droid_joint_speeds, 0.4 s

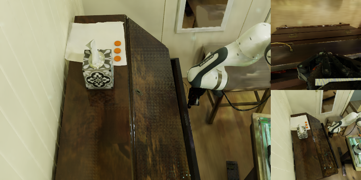R joints -44 29 9 -131 44 159 -88, 434 -278 89, 23 21 -95, -20 96 17, 0. Camera 579 642 1374, 10 -61 -79, -99 -15 0

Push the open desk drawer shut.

[0.03, 0.08, 0.04, 0.13, 0.01, 0.00, 0.05, 1.00]
